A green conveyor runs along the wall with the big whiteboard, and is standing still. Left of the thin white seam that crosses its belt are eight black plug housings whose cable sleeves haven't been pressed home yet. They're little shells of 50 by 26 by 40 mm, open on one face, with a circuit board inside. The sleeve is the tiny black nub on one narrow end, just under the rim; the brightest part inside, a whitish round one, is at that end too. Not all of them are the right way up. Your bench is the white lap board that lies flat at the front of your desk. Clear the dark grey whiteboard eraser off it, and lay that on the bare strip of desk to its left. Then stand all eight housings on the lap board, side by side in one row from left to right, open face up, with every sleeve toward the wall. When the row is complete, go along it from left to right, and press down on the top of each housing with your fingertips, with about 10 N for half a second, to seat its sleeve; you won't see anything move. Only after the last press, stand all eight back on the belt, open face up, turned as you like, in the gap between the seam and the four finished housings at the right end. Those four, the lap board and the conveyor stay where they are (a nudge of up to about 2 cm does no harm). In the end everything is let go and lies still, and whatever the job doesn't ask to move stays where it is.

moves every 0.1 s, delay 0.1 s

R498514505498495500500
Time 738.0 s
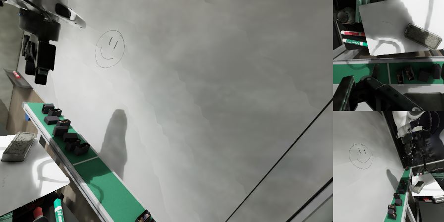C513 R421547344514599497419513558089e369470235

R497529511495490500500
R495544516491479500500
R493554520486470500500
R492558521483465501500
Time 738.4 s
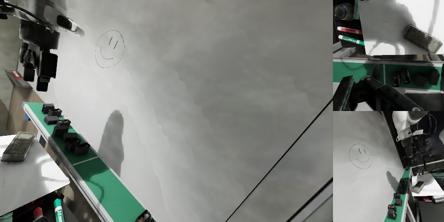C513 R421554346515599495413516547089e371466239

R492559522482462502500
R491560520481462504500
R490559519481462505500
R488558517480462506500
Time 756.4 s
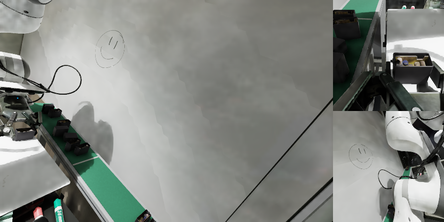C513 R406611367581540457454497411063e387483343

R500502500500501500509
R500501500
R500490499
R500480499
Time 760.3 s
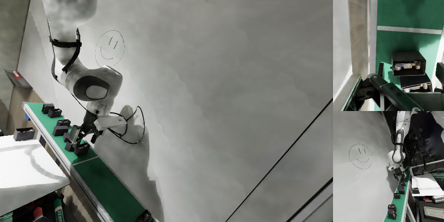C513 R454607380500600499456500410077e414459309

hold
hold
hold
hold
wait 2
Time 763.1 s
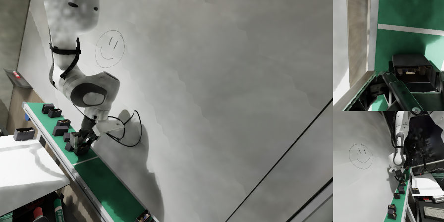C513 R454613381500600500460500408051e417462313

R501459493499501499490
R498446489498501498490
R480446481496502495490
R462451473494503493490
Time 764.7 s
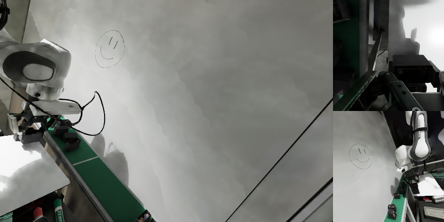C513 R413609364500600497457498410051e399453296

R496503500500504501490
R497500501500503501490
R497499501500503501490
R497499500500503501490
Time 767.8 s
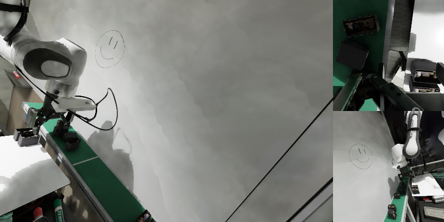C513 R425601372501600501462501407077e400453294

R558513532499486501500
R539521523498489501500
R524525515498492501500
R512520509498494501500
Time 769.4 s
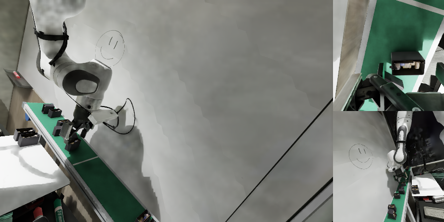C513 R443607382501600500476500403077e410458308

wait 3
R500506500
R499514501500499500500
R499518500
R499521500
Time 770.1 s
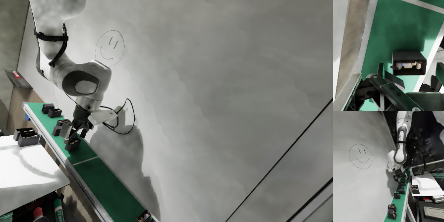C513 R443608382501600500477500403077e411459309

R500516500500500501489
R500509500500500501489
R501504501500500500492
hold
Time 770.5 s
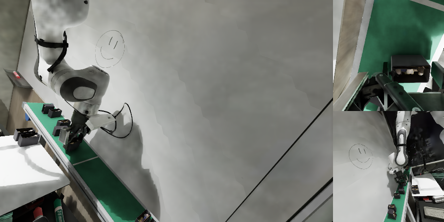C513 R443613381500600500477500403066e413460312

hold
hold
hold
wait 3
R499500500500500500460
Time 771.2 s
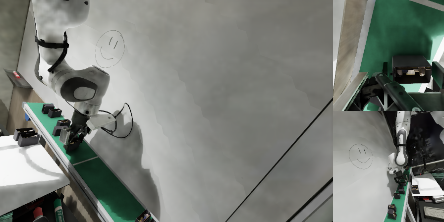C513 R443613382500600500477500403066e413461313

R499499500500500500460
R499499500500500500460
R499499500500500500460
R498491498500500500460
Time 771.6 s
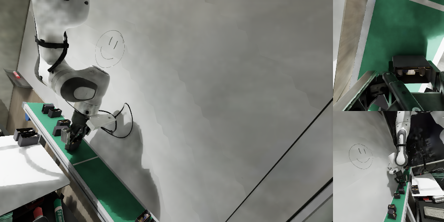C513 R443613382500600500477500403051e413460312

R497483497500500500460
R488478486500503500490
R478474475499506501490
R462477457498512501490
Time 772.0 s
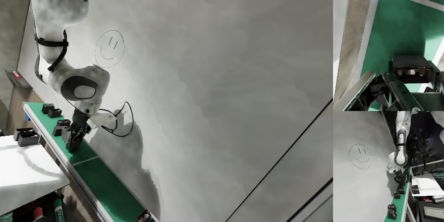C513 R443611382501600501477501403051e411459311

R448481443497517501490
R443487439497518501490
R444491440498518501490
R455497455500515501490
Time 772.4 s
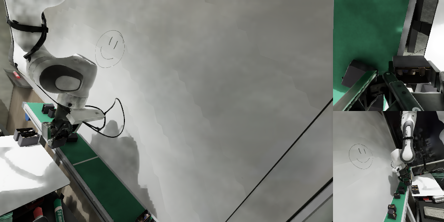C513 R431608370500600497466498406051e405455302

R466503469501512500490
R478505482501509500490
R485507491501507500490
R491504495501505501490
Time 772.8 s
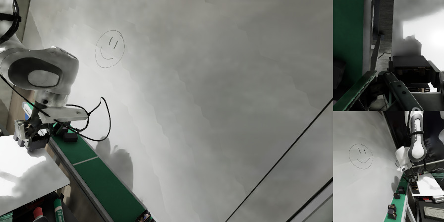C513 R421610361500600497458497409051e401453297

R494502497501505501490
R495501497501504501490
R495500497500504501490
R495500497500504501490
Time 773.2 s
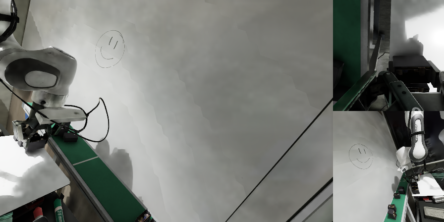C513 R421610361500600497457498410051e401454297

R495500497500504501490
R495500497500503501490
R496500498
R497499499
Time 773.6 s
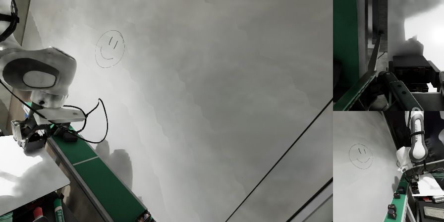C513 R420611361499600497455497411051e401454297

hold
hold
hold
hold
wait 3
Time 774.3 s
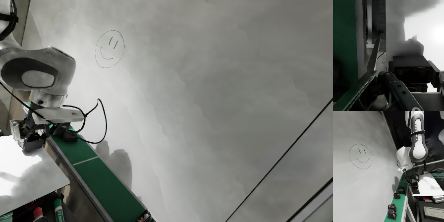C513 R419611361499600497454497411051e401453297

hold
hold
hold
hold
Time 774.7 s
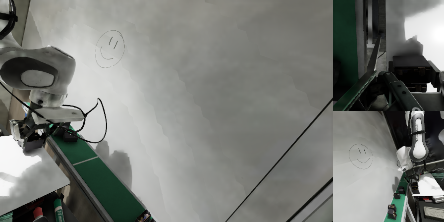C513 R419610361499600497455497411051e401453297

hold
R500503499
R500506499
R500506499500500500527
R501506500500500500527
R501505501500500500527
R501505501500500500518
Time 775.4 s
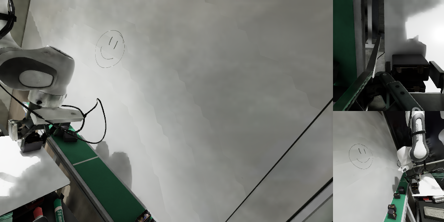C513 R419611360499600498455498411063e401453297

R501504501500500500509
R501503501
R500494500
R500484499
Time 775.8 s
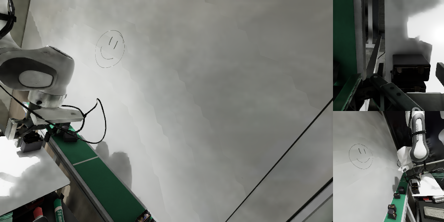C513 R419611360499600498454498411077e400453296

R500477506502501503500
R499471512504501506500
R499472531509502514500
R500476548513502521500
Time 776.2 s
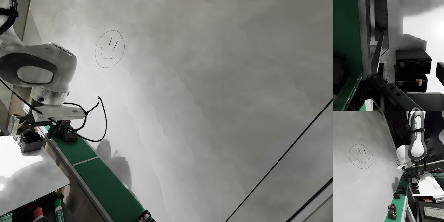C513 R419607363496600502451500413077e399453293

R502484563515503526500
R503492571517502529500
R505501571515501527500
R506509568514501525500
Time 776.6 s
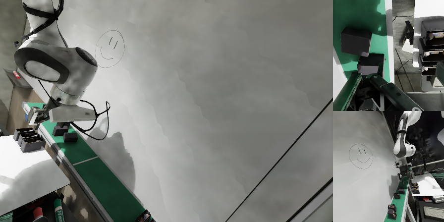C513 R418600378473594519445501416077e401453295

R507516552509499517500
R508521537506498511500
R507517523504498506500
R504510514503498504500
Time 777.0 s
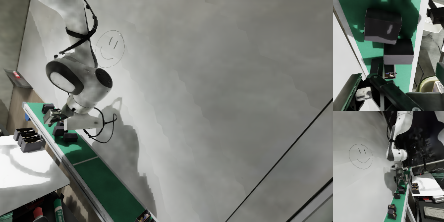C513 R419603391459587528443500418077e407457308

R504503510502498503500
R503498508503497502500
R503497507503497502500
R503498506502497502500
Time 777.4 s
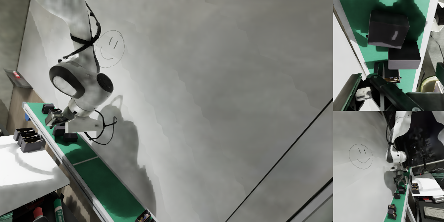C513 R419605393458586528444499417077e408459311

R503499504502498502500
R503500503
R503502501
R501502500
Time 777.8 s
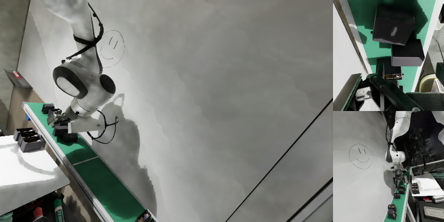C513 R420605394456585529445500416077e409459312

hold
hold
hold
hold
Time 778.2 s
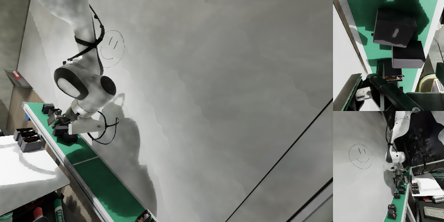C513 R420605394456585529445500416077e409460312

hold
R499508500500502500500
R499516501
R499523500
R500527500
R502521501499501498489
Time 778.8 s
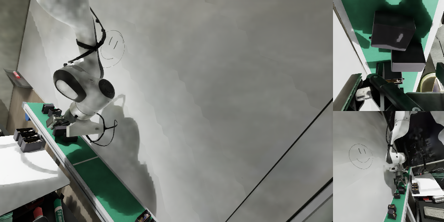C513 R419608394455584530444500417077e410461314

R503514502499501497489
R503508503499501497493
R502504503500501497500
R502502502500501497500
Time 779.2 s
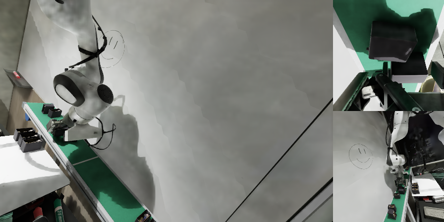C513 R419612394454584530444499417066e411463317

R502503501500501497500
R501503500
R501502499
R501502498
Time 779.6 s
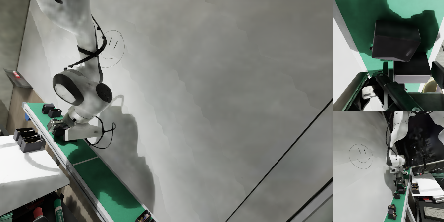C513 R420612395456585530443500418066e411463318

R501501498
R500500498499500500460
R500499498500500500460
R500499498500500500460
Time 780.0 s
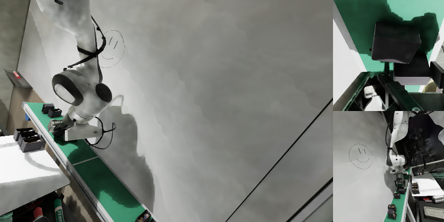C513 R420613394457585530443500418057e411463318

R500500500
R500500500500500500504
hold
hold
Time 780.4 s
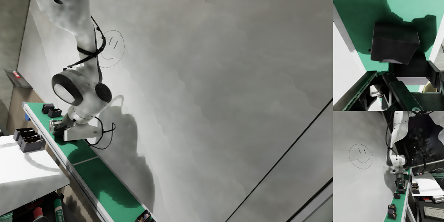C513 R420613394457585530443500418053e411463318

hold
hold
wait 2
R500499500500500500460
R500499500500500500460
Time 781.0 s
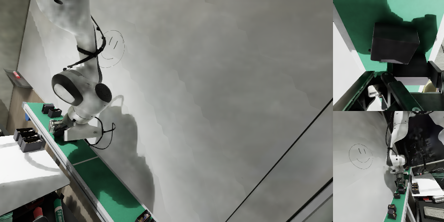C513 R420613394457585530443500418053e411463318

R500499500500499500460
R500499500500499500460
R498488500500499500460
R496477501
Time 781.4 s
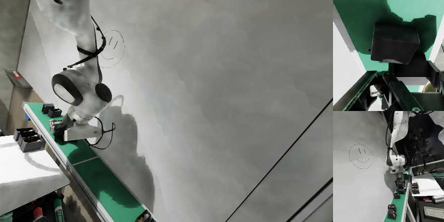C513 R420613394457585530443500418051e411463318

R498466499495511506490
R500458495489522512490
R505461488483533520490
R511467482479540524490
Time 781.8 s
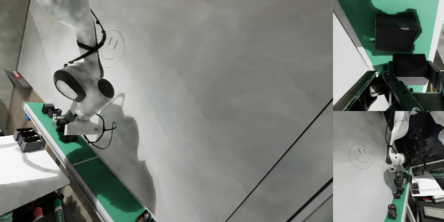C513 R420607396456584532433493426051e410461314

R516476478476543527490
R518483477473544529490
R518487478472544530490
R518490479471543530490
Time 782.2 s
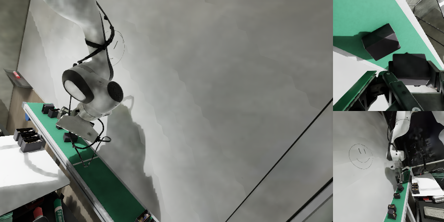C513 R426601392450579536414461467051e412459309

R518491482469542531490
R519493483468542531490
R520496485467541532490
R521498486466540532490
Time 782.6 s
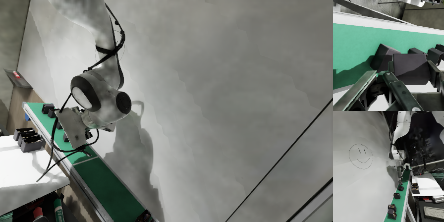C513 R433598387443572539431432526051e416460308

R522499486465538533490
R522500486465537533490
R523502485464536534490
R522503485463536534490
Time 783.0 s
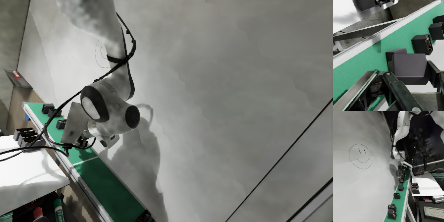C513 R439598384438567542468430564051e420461310

R522506485461535535490
R521508485460533536490
R518513486460532536490
R517518487459531536490
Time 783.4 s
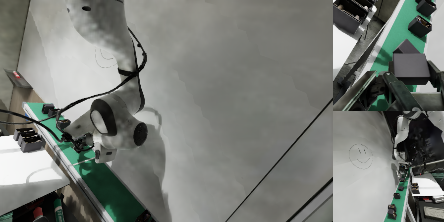C513 R445600380434560545518455587051e426465313

R511527490466523530490
R506533493474516524490
R502529497483509516490
R501523499490505510490
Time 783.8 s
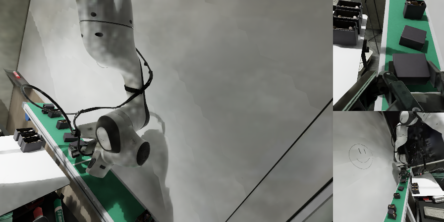C513 R449608377429555544547490588051e433472318

R500511502494503507490
R500501503496502506490
R500497504497502505490
R500497503497501504490
